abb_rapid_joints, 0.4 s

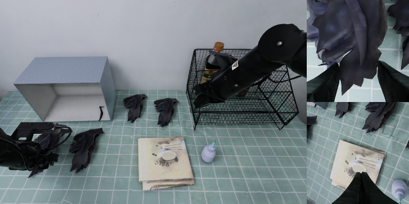R joints 18 92 -82 20 63 -4, 334 -96 233, 20 43 -88, 35 -87 -35, 0. L joints 17 80 -33 -7 31 22, 243 367 77, 27 8 -96, 3 -100 -7, 46. Camera 26 38 561, 69 -2 -72, -2 -100 1
T_ROB_R: MoveAbsJ [18.1,91.7,-81.7,20.4,62.8,-3.8], vmax, fine, tool0;
T_ROB_R: g_MoveTo 0.0;
T_ROB_L: MoveAbsJ [16.6,79.6,-33.1,-7.5,31.0,21.5], vmax, fine, tool0;
T_ROB_L: g_MoveTo 46.1;

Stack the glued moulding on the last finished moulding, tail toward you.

T_ROB_L: MoveAbsJ [30.0,88.7,-36.4,-20.5,26.2,47.9], vmax, fine, tool0;
T_ROB_L: g_MoveTo 41.2;
